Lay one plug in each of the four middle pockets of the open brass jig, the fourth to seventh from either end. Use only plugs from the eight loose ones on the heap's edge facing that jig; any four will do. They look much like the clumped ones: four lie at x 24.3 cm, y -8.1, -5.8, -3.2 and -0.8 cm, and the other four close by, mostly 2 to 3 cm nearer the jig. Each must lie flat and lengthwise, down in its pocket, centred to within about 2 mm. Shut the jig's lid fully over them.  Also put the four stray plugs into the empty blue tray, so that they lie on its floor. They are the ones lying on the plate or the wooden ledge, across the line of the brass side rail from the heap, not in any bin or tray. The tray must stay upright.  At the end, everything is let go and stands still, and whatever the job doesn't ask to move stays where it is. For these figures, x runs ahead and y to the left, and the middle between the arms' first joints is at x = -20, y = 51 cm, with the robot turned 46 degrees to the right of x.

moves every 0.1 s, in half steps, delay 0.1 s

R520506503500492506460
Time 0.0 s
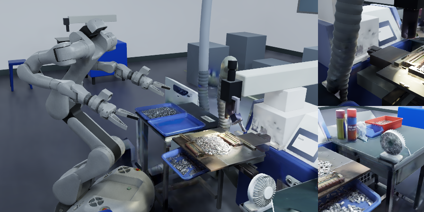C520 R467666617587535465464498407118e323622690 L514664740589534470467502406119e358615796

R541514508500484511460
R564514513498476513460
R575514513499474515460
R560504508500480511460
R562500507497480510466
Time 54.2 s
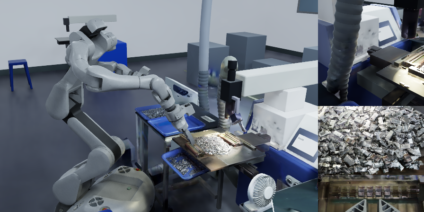C520 R543699628548586519537499407009e426612593 L514664740589534470467502406119e358615796

R499494496
R499494496
R499496496
R499496498
hold
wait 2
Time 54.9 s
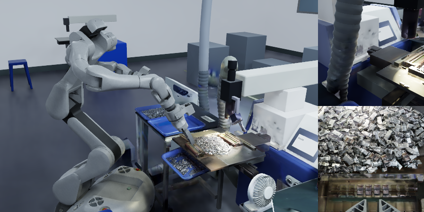C520 R543698628548586518537499407009e425612592 L514664740589534470467502406119e358615796

hold
R492500518490492491516
R483502536482484481516
R476508549479480478510
R472514551479480478500
R472512553480478475500
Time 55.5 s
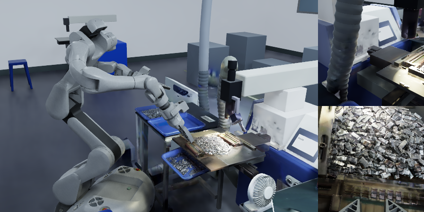C520 R540698635558580512547479414023e419614590 L514664740589534470467502406119e358615796

R472512553480478475500
R471512553481478477500
R472510557481478477500
R472510557481480477500e464534507
R470510558481480477500e467536508
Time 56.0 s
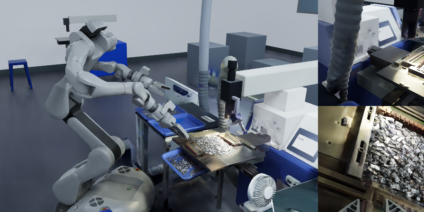C520 R535698647573567510554452431023e410619590 L514664740589534470467502406119e358615796

R465516555479478478500
R464518554480478480500
R469512556481480477500
R471510560481480477500
R470510562481478477500
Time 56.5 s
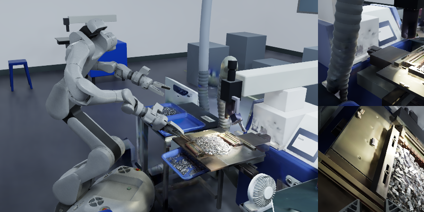C520 R530699658583554512552431450023e404624591 L514664740589534470467502406119e358615796

R472510557479478478500
R472512553479478478500
R474512550479478478500e484526514
R478518544479480478500e487528516
R474532539480480480500
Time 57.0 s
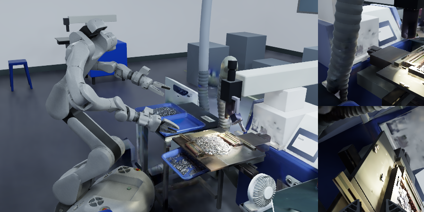C520 R524700672591536521541411477023e402630594 L514664740589534470467502406119e358615796

R483524523487488488500
R490522521490488489500
R492522520488486485500
R490528519489486487500
R493518515493492494500
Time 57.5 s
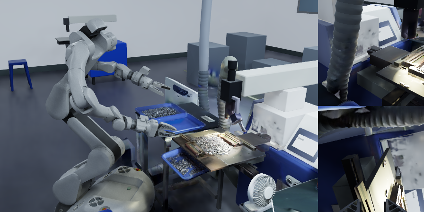C520 R522705675592527527530405493023e402633596 L514664740589534470467502406119e358615796

R493516511496494495500
R495516510496492495500
R493520509494492496500
R495514510496494495500
R497514510496494495500
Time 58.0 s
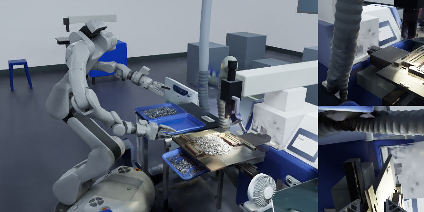C520 R523708676592524530525403499023e403634597 L514664740589534470467502406119e358615796

R493516511496492495500
R491514510497494497500
R492510507
R493506509
R492506507
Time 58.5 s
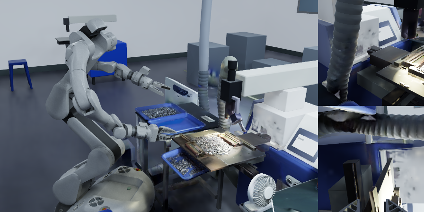C520 R523710676592522532523403502023e404635598 L514664740589534470467502406119e358615796

R492506507
R492506507
R494504507
R497502503
hold
hold
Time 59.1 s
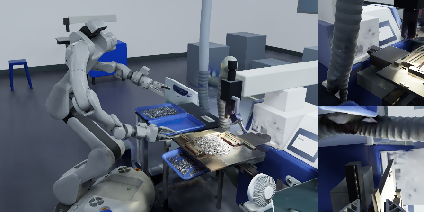C520 R522710677592522532523403502023e404636598 L514664740589534470467502406119e358615796

hold
R510502503
R519502506
R531502510
R538502510
R535502508
